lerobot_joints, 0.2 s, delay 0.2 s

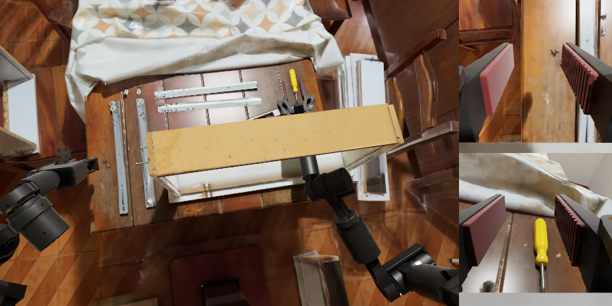R joints -89 96 91 -110 -39 43 32, 672 -280 83, 96 -11 -26, -3 -96 26, 44. L joints 50 69 -70 -112 -31 112 -58, 501 353 103, 38 0 -92, 0 -100 0, 43. Camera 259 60 994, 23 -12 -97, -15 -99 8
{"right_j1.pos": -89.0, "right_j2.pos": 96.3, "right_j3.pos": 90.7, "right_j4.pos": -110.1, "right_j5.pos": -38.5, "right_j6.pos": 43.0, "right_j7.pos": 32.4, "right_grip.pos": 51, "left_j1.pos": 50.5, "left_j2.pos": 69.3, "left_j3.pos": -70.4, "left_j4.pos": -111.8, "left_j5.pos": -31.0, "left_j6.pos": 111.9, "left_j7.pos": -58.0, "left_grip.pos": 51}

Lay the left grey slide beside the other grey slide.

{"done": true}
